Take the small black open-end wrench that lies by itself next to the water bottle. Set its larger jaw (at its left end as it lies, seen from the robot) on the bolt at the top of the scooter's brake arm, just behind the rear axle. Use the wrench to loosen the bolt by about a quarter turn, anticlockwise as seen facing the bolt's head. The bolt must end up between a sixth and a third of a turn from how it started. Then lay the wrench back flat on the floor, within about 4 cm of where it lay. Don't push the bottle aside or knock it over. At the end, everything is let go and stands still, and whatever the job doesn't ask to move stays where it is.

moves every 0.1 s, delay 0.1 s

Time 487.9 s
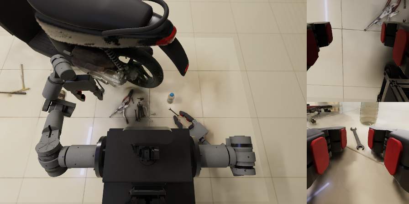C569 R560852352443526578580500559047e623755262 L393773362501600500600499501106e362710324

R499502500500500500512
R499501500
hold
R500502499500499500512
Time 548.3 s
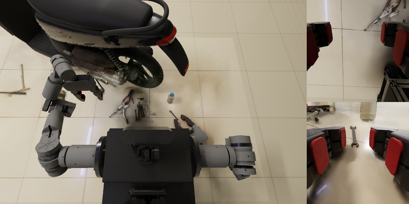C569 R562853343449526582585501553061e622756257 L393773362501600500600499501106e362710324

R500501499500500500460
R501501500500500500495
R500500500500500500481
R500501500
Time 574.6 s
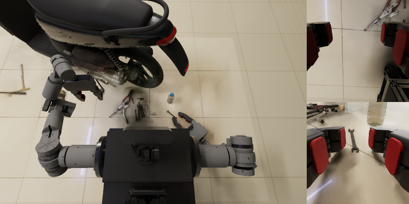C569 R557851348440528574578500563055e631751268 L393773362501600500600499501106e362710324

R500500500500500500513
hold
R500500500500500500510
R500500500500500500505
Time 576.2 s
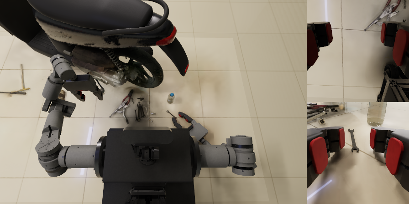C569 R557851348440528574578500563053e632751268 L393773362501600500600499501106e362710324

R500500500500500500514
hold
R500500500500500500505
R500500500500500500512
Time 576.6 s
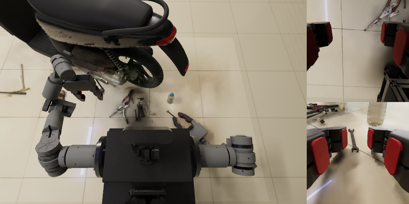C569 R557851348440528574578500563059e632751268 L393773362501600500600499501106e362710324

hold
R500500500500500500510
hold
hold
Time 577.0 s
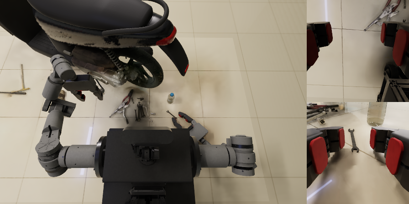C569 R557851348440528574578500563054e632751268 L393773362501600500600499501106e362710324

R500500500500500500514
hold
hold
R500500500500500500517
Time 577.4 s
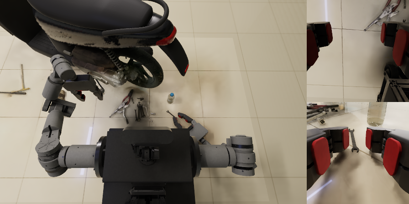C569 R557851348440528574578500563055e631751268 L393773362501600500600499501106e362710324

hold
R500500500500500500508
R500500500500500500507
hold
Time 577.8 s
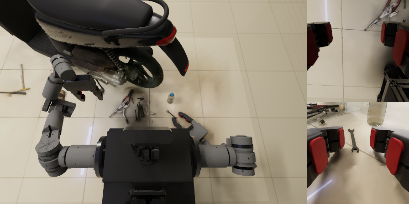C569 R557851348440528574578500563056e631751268 L393773362501600500600499501106e362710324

R500500500500500500513
hold
hold
R500500500500500500514
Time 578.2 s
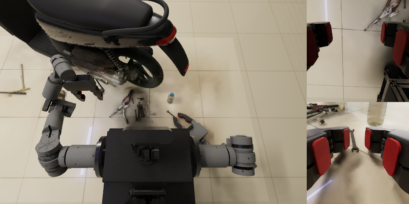C569 R557851348440528574578500563054e632751268 L393773362501600500600499501106e362710324

hold
R500500500500500500505
R500500500500500500512
hold
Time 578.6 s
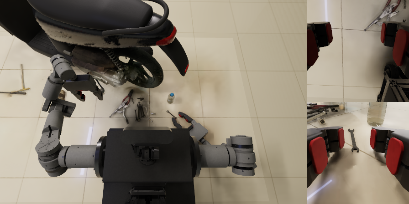C569 R557851348440528574578500563058e632751268 L393773362501600500600499501106e362710324

R500500500500500500510
hold
hold
R500500500500500500515
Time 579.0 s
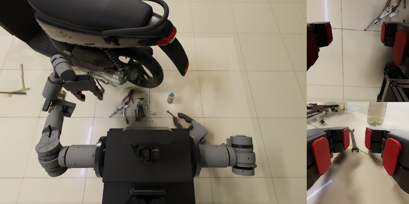C569 R557851348439528574578500563054e632751268 L393773362501600500600499501106e362710324

hold
hold
R498500500500500500517
R496500500
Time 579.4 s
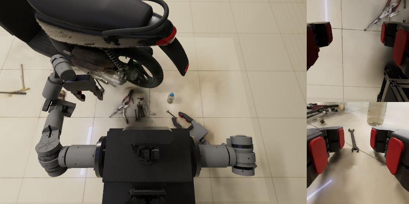C569 R557851348440528574578500563061e631751268 L393773362501600500600499501106e362710324

R496500500500501500506
R496501500500502500509
R496501499
R498502500500500500512
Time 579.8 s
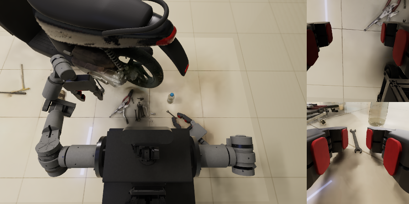C569 R555851347440528575578500562056e631752268 L393773362501600500600499501106e362710324

R500502500
R500503500
R500502500500500500514
R500502500
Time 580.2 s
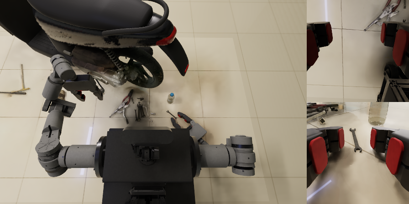C569 R555852348441528575578500562064e629752267 L393773362501600500600499501106e362710324

R500503499
R499503500500500500516
hold
R500502500500500501510
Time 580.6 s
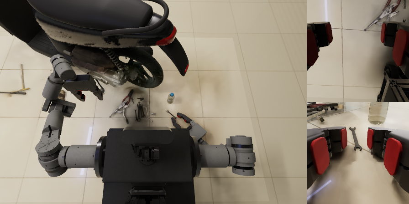C569 R555852348441528575579500562058e627753267 L393773362501600500600499501106e362710324

R500503499
R499502499
R499502499500500499513
R500502500
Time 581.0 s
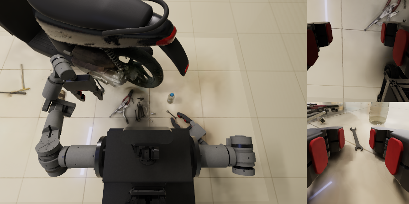C569 R555853348440527576579501562056e625755266 L393773362501600500600499501106e362710324

R500501500500500500511
hold
R500501499500500500506
hold
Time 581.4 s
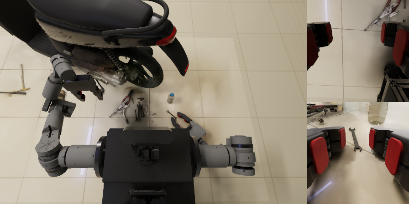C569 R555853349441527576579501561061e624755266 L393773362501600500600499501106e362710324

hold
hold
hold
hold
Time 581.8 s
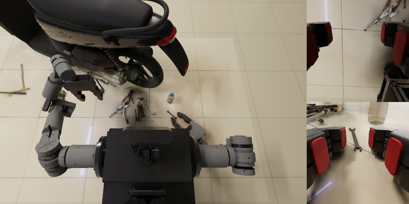C569 R555853348441527576579501561059e624755265 L393773362501600500600499501106e362710324

R501501499
R502501499
R502501498500500500492
R502501498500500500493
R502501498
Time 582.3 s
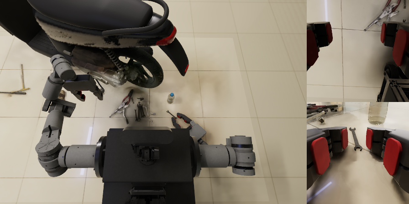C569 R555853348441527576579501561051e624755265 L393773362501600500600499501106e362710324

R502500498
R502500498500500500496
R502501498500500500494
R501500499500500500508
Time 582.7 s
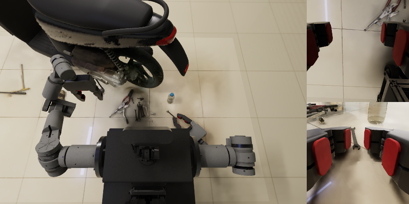C569 R556853347441527576579501561044e624755264 L393773362501600500600499501106e362710324

hold
R500500499500500500505
hold
hold
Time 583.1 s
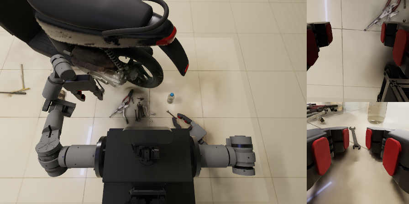C569 R556853347441527576579501561044e624755264 L393773362501600500600499501106e362710324

R500501500500500500507
hold
hold
hold
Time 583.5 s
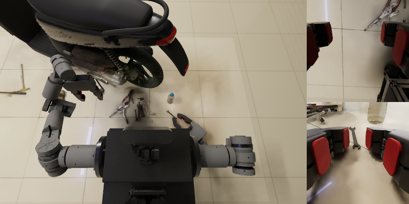C569 R556853347441527576579501561045e624755264 L393773362501600500600499501106e362710324

hold
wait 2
R501501499
R501501498
R502501498
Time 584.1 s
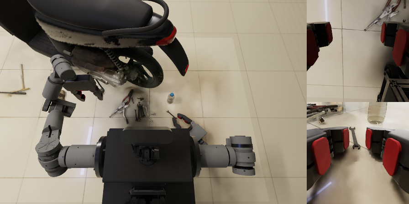C569 R556853347441527576579501561046e623755264 L393773362501600500600499501106e362710324

R502501498
R502501497
R501502498
hold
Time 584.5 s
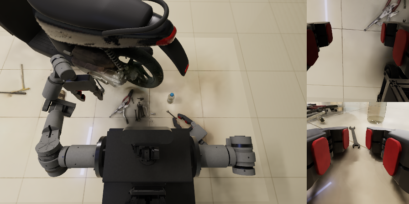C569 R557853346441526576579501561046e623755263 L393773362501600500600499501106e362710324

R500501499500500500505e503499501
hold
Re505498501
Re505498500
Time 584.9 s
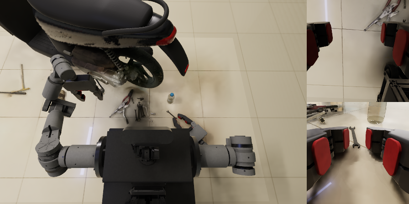C569 R557853346441526576579501561046e622756263 L393773362501600500600499501106e362710324

Re505498499
Re505498499
Re505498499
Re505498500
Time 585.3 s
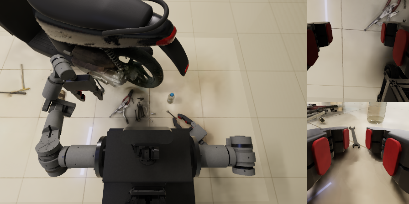C569 R557853346441526576579501561046e622756264 L393773362501600500600499501106e362710324

Re505498503
R501501499e505498502
R501501499e505498500
R500501498e505498499
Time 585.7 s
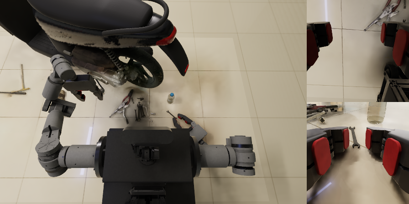C569 R557853346441526576579501561047e622756264 L393773362501600500600499501106e362710324

R500501499e505498499
Re504498500
R500502499e505498500
Re505498499
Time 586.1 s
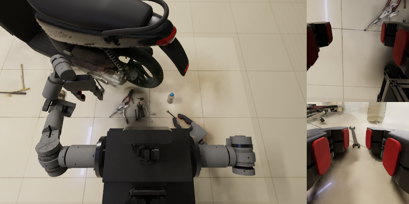C569 R557853346441526576579501561047e622756264 L393773362501600500600499501106e362710324

Re506498499
Re506497500
Re506497500
Re507497500
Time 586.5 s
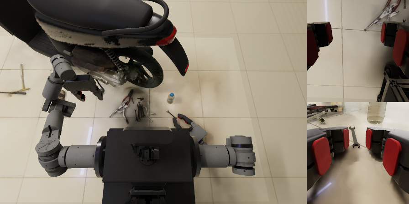C569 R557853346441526576579501561047e622756264 L393773362501600500600499501106e362710324

Re507497500
R501501499499500499460e506497504
R501501499499500499460e507497504
R501501500500500500493
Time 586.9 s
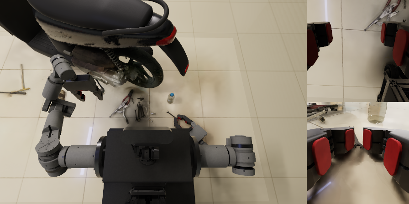C569 R557853346441527576579500562010e623755265 L393773362501600500600499501106e362710324

hold
hold
hold
hold
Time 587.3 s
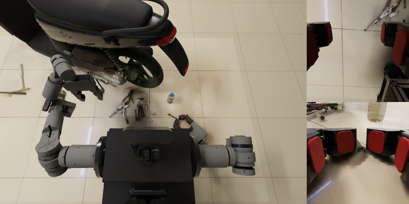C569 R557854345441527576579500561002e623756264 L393773362501600500600499501106e362710324

hold
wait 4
R500498500
R500496500
R500495500
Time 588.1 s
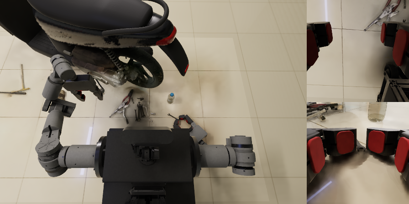C569 R557854345441528576579501561002e624755265 L393773362501600500600499501106e362710324

R501493500
R501492501
R501493501
R501494501
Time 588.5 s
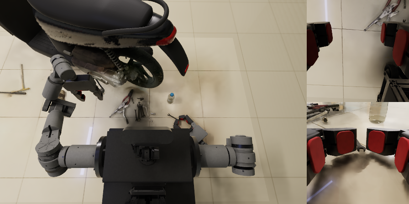C569 R557852344441528575579501562002e629753267 L393773362501600500600499501106e362710324

R501495500
R500497500
hold
hold
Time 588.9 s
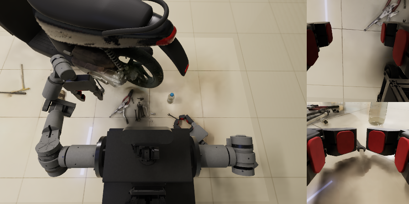C569 R557850344441528575579501562002e631752268 L393773362501600500600499501106e362710324

hold
L506502499501502499500
L511503498501505499500
L514504498501506499500e490493498
R500499500 L514503499501506499500e486489497
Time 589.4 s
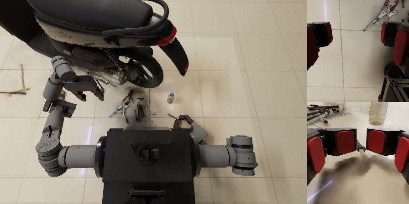C569 R557850344441528575579501562002e631752268 L396774362502600501600498498106e362711324

R499499500500499500498 L513503498501505499500
L514503498501505499500
L509503499501504499500e490493498
R499500500500499500498 L509503499501504499500e487490497
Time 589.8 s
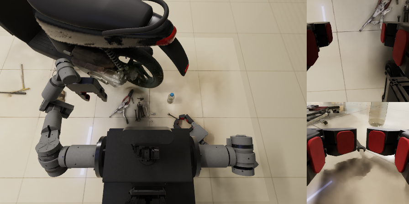C569 R557849344440528575578501562002e632751268 L401775361504600502599496490106e360709324

R499499500 L511503498501504499500
R499499500500498499498 L514504498501505498500
L514504498502506498500
R499499501 L514504498502506499500e497498499
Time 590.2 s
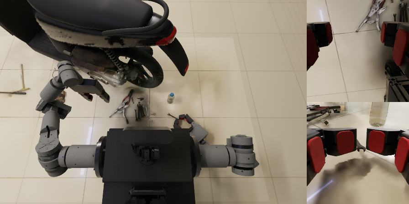C569 R557849345439528574578500563002e632751269 L406776360506600504598495483106e357707323

R499499500500498500498 L514504499501505499500e498496500
R499500500 L509502499501503499500
R498499500 L509503499501504499500
R498499500500498499498 L512504499501505499500
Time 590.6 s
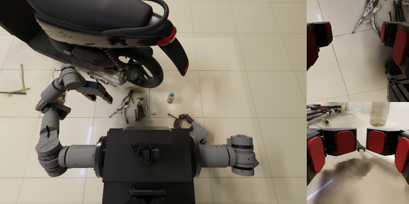C569 R557849345438528574577500564002e633750270 L411778360508600505597493477106e357707323

R498499500 L514505498501506499500
R498499501500497500498 L514504498501506499500
R498499500 L514504498501505499500
R499498500500497499498 L514504499502505498500
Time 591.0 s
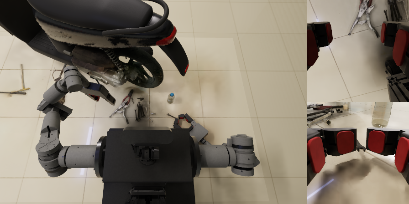C569 R556849345437528572575500566002e634750271 L416780359510599506595492469106e359709323

L509504499501504499500e498500499
R499499501 L509504499501504499500e499498500
R498499500500498500498 L512504498501505499500
R498499500500497499498 L514504498501505499500
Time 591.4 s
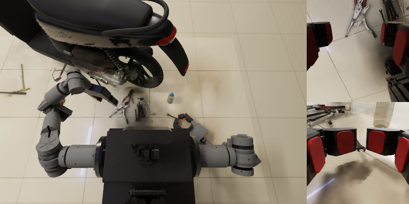C569 R555848345435529570573499568002e635749273 L421781358512599507592491463106e359710323

R498499500500497499498 L514505499501505499500
R498499500500497500498 L514505499501506498500
R498499500500497500498 L513505498502506498500
L509503499501504499500
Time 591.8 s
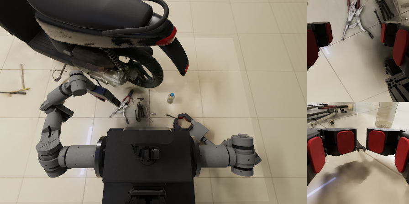C569 R554848345433529568571499570002e636748275 L426783358515599507589490455106e361711323

R498499500500497499498 L510504499501504499500
R498498500500497499498 L512505498501504499500
R498498500500497499498 L514505498501505499500e502501501
R498499500499497499498 L514505499501505499500
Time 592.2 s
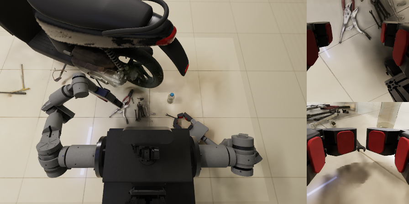C569 R553847345431529566569499572002e637747276 L431785357516598508586490450106e362713323

R498499500499496499498 L513505499502506499500
R499499500500496499498 L513505498502506499500
R499499500 L510504498501504499500
R498499500500498500498 L511504499501504499500
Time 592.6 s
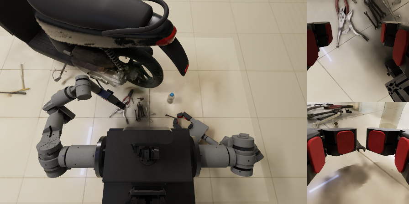C569 R552847345429530563566498575002e638745279 L436787356518598509582490443106e363714323

R498499500500497500498 L512505499501505499500
R498499500500497499498 L513506498501505498500
R498499500500497499498 L513506499501505498500e509512498
R498498500500496499498 L513506498501505499500e511513498
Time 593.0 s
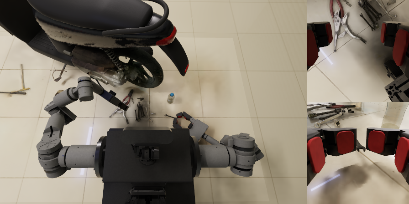C569 R551846345427531561563498577002e638744281 L441789356521597509577489437106e365716323

R498498500500496499498 L514506498501505499500
L511504499501504499500
R499500499500498499498 L510504499501504499500
R498499499500497499498 L512505499501505499500
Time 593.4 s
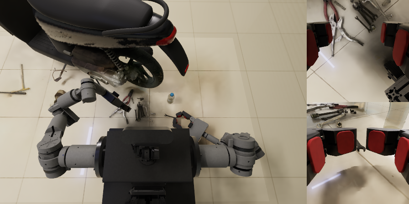C569 R550846345425531558560497580002e639743283 L446791355523597509573489432106e368720323

R498498500500496500498 L513506498501505499500e510513497
R498498500500497500498 L513506498502505499500e511514496
R498499500500497499498 L513507498501505499500
R498499500500497499498 L513506499501505498500
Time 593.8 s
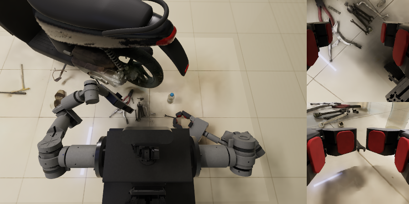C569 R550845345423532555557497582002e640742284 L452794354525596509567489427106e371724322

R499499500500497499498 L511505499501504499500
R499499499499497499498 L511505498501505499500e510511496
R499499500499497499498 L513506498501505499500e512513495
R499499500500497499498 L514507498501505498500
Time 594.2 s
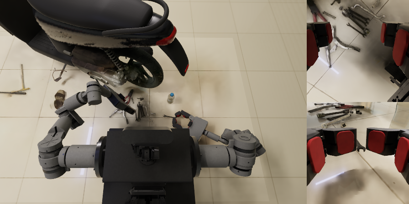C569 R548844345421533552554497584002e640740287 L457796354528596508561489422106e374726321

R499499500500497499498 L513506499501505499500
R498499500500497500498 L513506499502505499500
R499499500500497500498 L513507498502505499500e510512494
R499499499500497499498 L511506498501504499500e511513494
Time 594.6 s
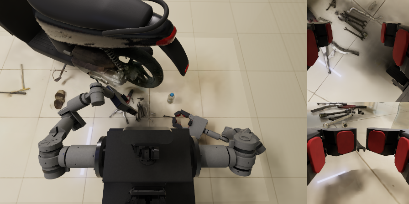C569 R548844346420533549551497586002e640739289 L462799353530595508556490417106e377729320

L511505498501504499500
R499499500500497499498 L511506499501505499500
R499499500500497499498 L512506500501505498500
R499499500500497499498 L513507498501505498500e511511494
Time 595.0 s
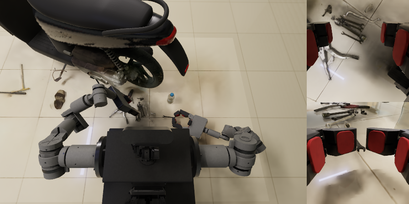C569 R547844345418534546548496588002e640738291 L466801353532594508550491414106e380733318

R499499500 L513507498501505499500e514512493
R499499500500497499498 L513507498501505499500
L512506499501505499500
R500499500500498500498 L512506499501505499500
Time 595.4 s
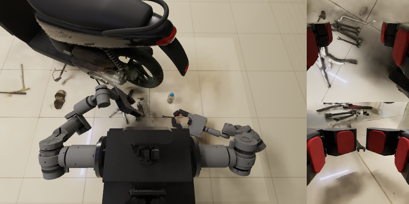C569 R546843346417534544545496589002e640737292 L472804352534594507543491410106e384736316

R500499500500498500498 L512507498501505499500e511509494
R499500499500497499498 L513507498501505499500e513511492
R499499499 L513507498501504499500
R500499500500498499498 L513507499501505499500
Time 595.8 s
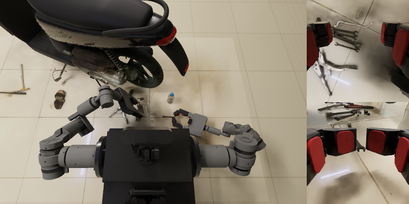C569 R546843346416535542543495590002e640737294 L477807351536593506536492407106e387739314

R500500500 L512507499502505498500
R500500500500498499498 L512506498501504498500e509508492
R500500499 L512507498501504499500e513508493
R500499500499498500498 L512507499501505499500
